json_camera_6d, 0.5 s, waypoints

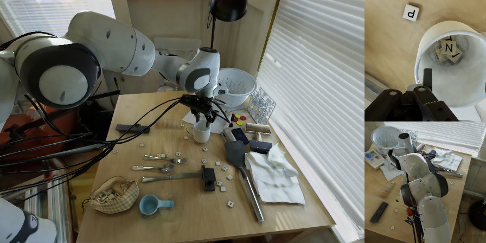R 97 4 842, 2 74 68, -79 -40 46, 53. Camera 697, -2 -73 -68
{"arm": {"position": [0.097, 0.004, 0.842], "rotation": [-0.606, 0.547, -0.577, -0.795, -0.398, 0.458], "gripper": 0.053}}

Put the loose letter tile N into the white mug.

{"arm": {"position": [0.095, -0.044, 0.797], "rotation": [-0.606, 0.545, -0.579, -0.795, -0.400, 0.456], "gripper": 0.088}}
